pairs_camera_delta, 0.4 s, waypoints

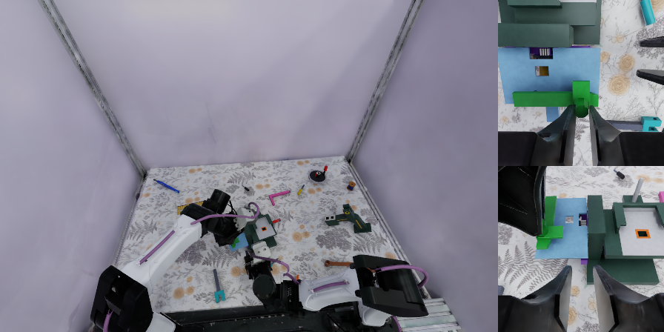R 5 299 758, -35 -57 74, 93 -28 23, 24. L -63 265 785, 50 46 73, 35 66 -66, 14. Camera 879, -2 -70 -72

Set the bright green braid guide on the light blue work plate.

R: position x=+0 y=-1 z=-1 rotation rx=-0.2 ry=+0.1 rz=+0.1 grip=-1 | L: position x=-4 y=+1 z=+2 rotation rx=+0.1 ry=-0.1 rz=+0.4 grip=-14
